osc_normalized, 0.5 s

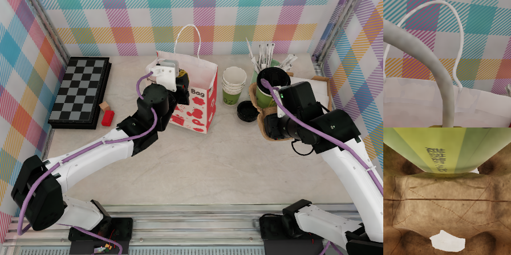R 234 -227 281, 57 9 -82, 18 -98 2, 25. L 371 39 340, 94 -33 -6, -31 -93 18, 3. Camera -171 2 949, 51 1 -86, 0 -100 -1

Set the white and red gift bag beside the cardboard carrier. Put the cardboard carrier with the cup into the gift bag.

[0.021, -0.130, 0.337, -0.007, -0.003, 0.094, 0.15, -0.295, -0.123, 0.006, -0.005, 0.004, -0.274, 1.00]
